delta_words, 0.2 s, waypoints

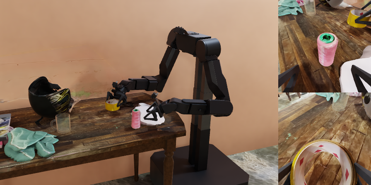R -172 714 1747, -49 52 -70, -82 -1 57, 90. L 46 699 1548, -88 44 16, 17 0 98, 98. Camera 794, 0 34 94, 100 0 0

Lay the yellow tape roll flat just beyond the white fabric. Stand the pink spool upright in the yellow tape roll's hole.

R close 40 L down 5 away 3 tipaway 1 tipright 1 open 2
